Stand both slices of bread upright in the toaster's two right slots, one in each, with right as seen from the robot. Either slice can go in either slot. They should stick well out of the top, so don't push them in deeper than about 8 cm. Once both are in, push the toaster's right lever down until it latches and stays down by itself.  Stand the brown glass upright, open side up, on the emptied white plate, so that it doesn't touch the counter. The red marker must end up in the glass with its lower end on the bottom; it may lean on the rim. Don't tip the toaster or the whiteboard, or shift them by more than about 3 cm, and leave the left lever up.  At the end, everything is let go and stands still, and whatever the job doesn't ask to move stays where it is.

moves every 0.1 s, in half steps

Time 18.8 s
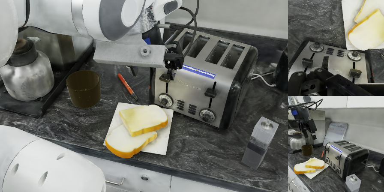C542 R505612390522596518407515533088e434536273

R497504504495508498500
R495508507491516496500
R479534532482528489492
R466558554479536487492
R450582574477536483487
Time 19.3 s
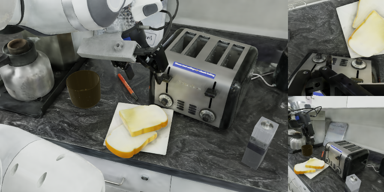C542 R500619395529595503415524547080e434529286

R449582581481536483494
R450580571483534482493
R451578564483534482500
R460576555485536481500
R466578549487536480500
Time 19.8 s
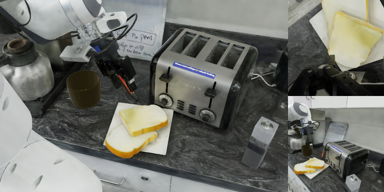C542 R487641412540589477439544566072e445520325

R483572528488536479500
R496566514488534479500
R509542500491526484500
R508526498494518490500
R507506496499508494500
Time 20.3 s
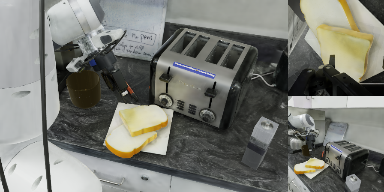C542 R485656415544579458466558574072e460526350

hold
hold
hold
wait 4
R509512491497502502500
R515524482496506505500
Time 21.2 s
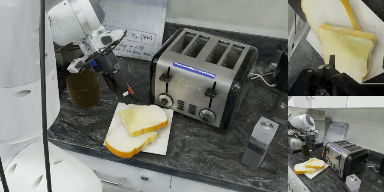C542 R487657413544579457467559574072e461527350

R523540476495508507500
R524544477497506506500
R517534481
R509522491
R503514494
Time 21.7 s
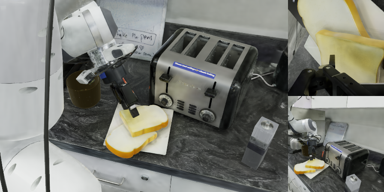C542 R491665408540579453468560574072e464528353

R506514494
R503512498500500500460
R500508504500500500460
R498504508500500500460
R496504509500500500460
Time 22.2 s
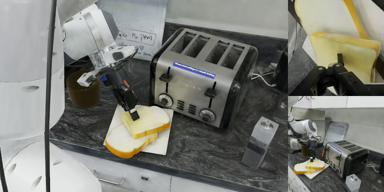C542 R491666408540579454468560574047e465529354

R497502506500500500460
R497498506500500500460
R498492501498500501466
R497490499499502503467
R498476497501502502469
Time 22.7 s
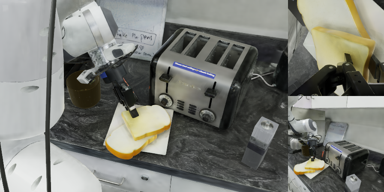C542 R491665409541579454468560574030e465529354

R499466494501500502470
R499448487498500501472
R501438481498502501476
R504428475498502501479
R507424468501500502483
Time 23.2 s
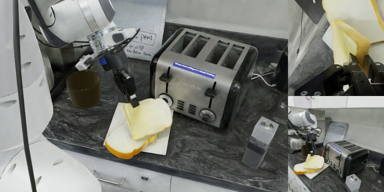C542 R493649406541579453469560574015e457524342

R507444471501500502485
R504464479501500502486
R501492490498500501486
hold
hold
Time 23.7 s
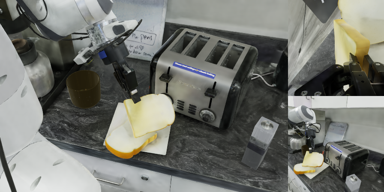C542 R494642402540579454468559574014e451521333

hold
R501482502506506503490
R502464503515514506490
R516420512535528513490
R525394516546538518490
R541380520554542523490
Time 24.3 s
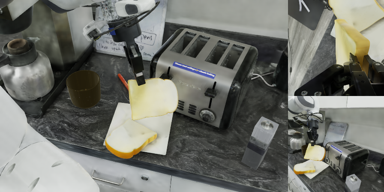C542 R498624405523593470484534593014e444520321

R546390525554544523490
R555404533552546524490
R561408532553546525490
R565416535551546526490
R567424534551546526490
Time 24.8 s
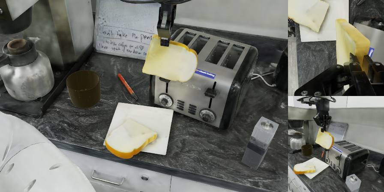C542 R514599413498599514526487596014e441521310

R569438533550548527490
R571444533550548527490
R572454531548548528490
R573460532548550528490
R574472530546552529490
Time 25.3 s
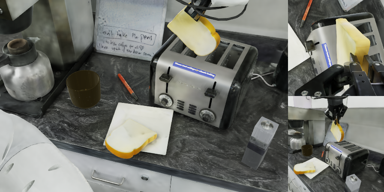C542 R531586420491583555567465565013e445521308

R572480526546552529490
R569490525543552528490
R569498525542554529490
R565510521539556529490
R561516519538558527490
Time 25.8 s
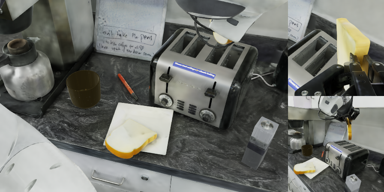C542 R551584426511553584597476503013e450520310

R546524513530554520490
R539526513526550518490
R530526508521544513490
R526528506517538509490
R518526504513534507490
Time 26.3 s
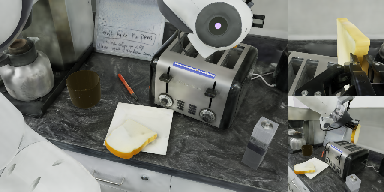C542 R560591428539539584592493461013e453520314

R514524504510532506490
R508520502506526503490
R508516502505520502490
R505512502505514502490
R504512500503512501490
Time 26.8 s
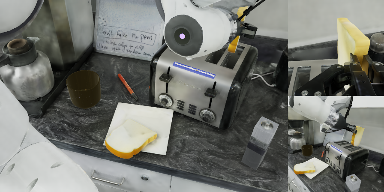C542 R561596428553535577583499444013e454520319

R503506501500506500490
hold
hold
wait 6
R500502500495504503490
R500502500490506506490
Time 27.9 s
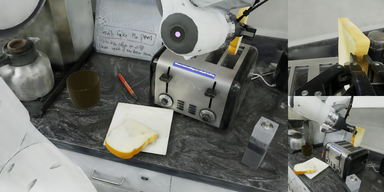C542 R561597428555538574581499441013e455520321

R499514503488506507490
R497530504490504506490
R498556501495502503490
R500562500
R502564499
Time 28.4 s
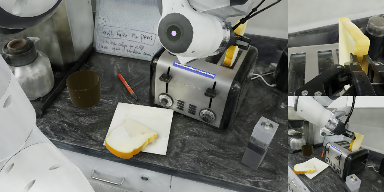C542 R561606428555545570579498439013e458520325

R501564497
R501552502
R500540500
R500524500
R498516501
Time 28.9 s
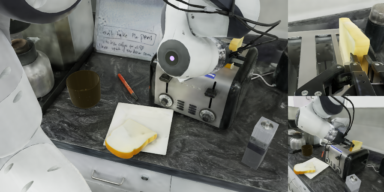C542 R561619428555544571579498439013e462521329

R500506500499500498540
R500502500499500498540
R502498499500500500540
R500498500500500500540
R500498500500500500540
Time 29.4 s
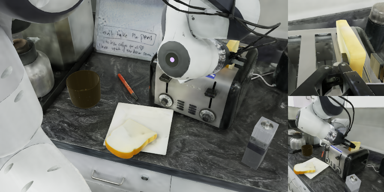C542 R561620428555544571580497439043e463521330

R499500498500500500533
R499500498500500500524
R499500498500500500516
R500498500502500499507
hold
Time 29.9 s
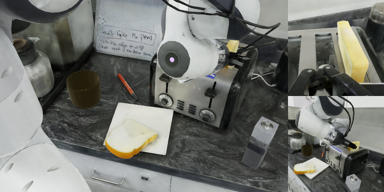C542 R561620428555545571580497439072e463521330

hold
hold
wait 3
R490492487
R481484474
R468474459501498497500
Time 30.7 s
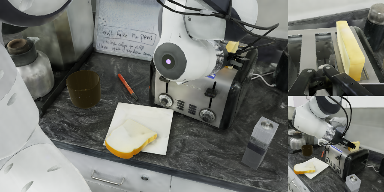C542 R559617425556543571580497439072e459520326

R461472455500494496500
R455480452503474480500
R454486450507456467500
R442510434507446459494
R437522428502444455494
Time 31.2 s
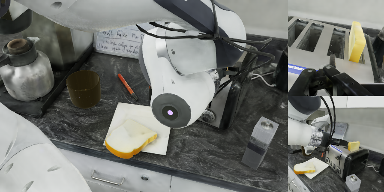C542 R546615411540529587591474467069e448520311

R430532429497444458492
R432540428495444462500
R429550425491444464494
R425558423489444465500
R419570421488444466495
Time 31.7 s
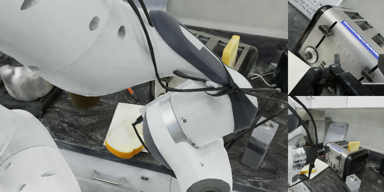C542 R526627393501528596579441516060e447521306

R418572422488444466500
R414576424487444468500
R413574427485446469500
R411576435483444470500
R408580442482442471500
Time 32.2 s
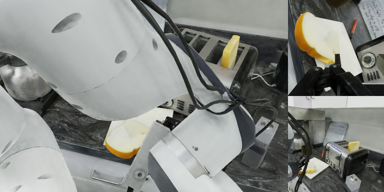C542 R502646375465544582539427556058e455520309

R417576466484444475500
R429570487485448477500
R457546506487464484500
R477530508490478490500
R497510506497492495500
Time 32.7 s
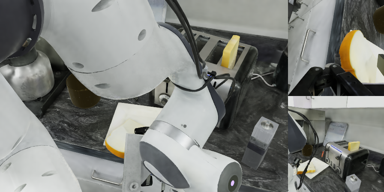C542 R488658373447558562506430571058e459520314

R501506502
R503504498
R503504496
R503504498
hold
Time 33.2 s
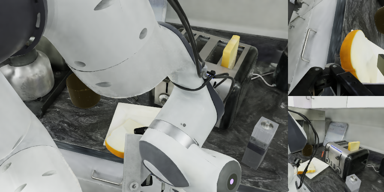C542 R488659373447558562505430571058e460520315

hold
hold
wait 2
R494510510499494503500
R488520523498490505500
R481530536498490505500
